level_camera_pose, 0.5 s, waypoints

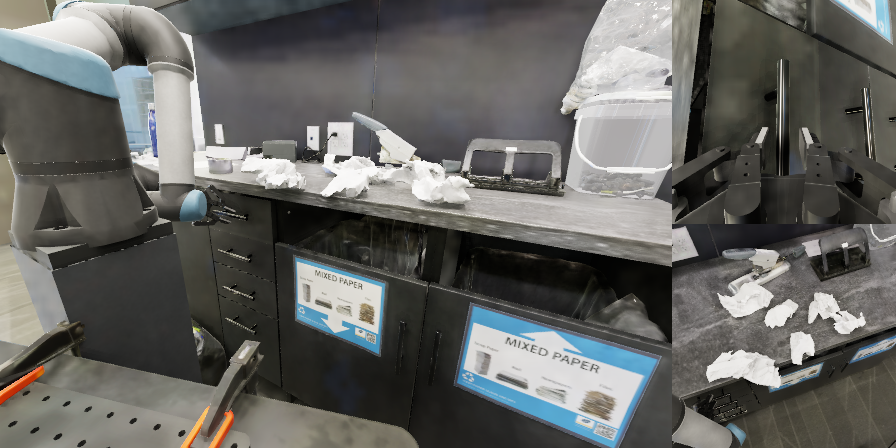R -335 254 821, 73 52 44, -28 82 -50, 27. Camera 150, 1 32 95, 100 -2 0
R416564455573552544472582450027

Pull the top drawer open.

R409563443571559539468576443016
